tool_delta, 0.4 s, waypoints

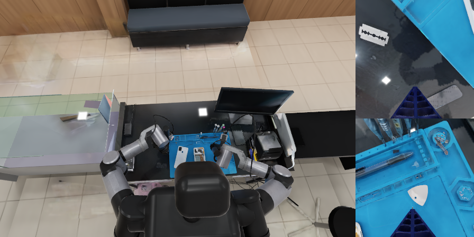R 268 1179 362, 8 86 50, 96 7 -28, 1. L -127 1169 331, 0 100 0, 77 0 -64, 1. Camera 1225, -1 89 45, 100 1 0

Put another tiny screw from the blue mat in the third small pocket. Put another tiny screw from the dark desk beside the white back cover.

R522497534515514464499 L525565499500500473499
